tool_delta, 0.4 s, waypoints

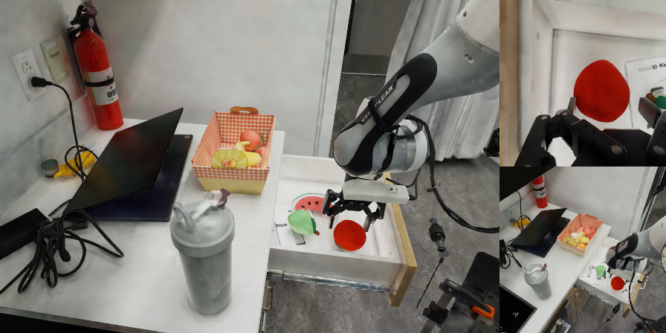R 256 647 617, -7 99 -15, -100 -7 5, 88. Camera 551, 0 59 81, 100 -1 0

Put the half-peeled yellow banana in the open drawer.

R503538350493488449499
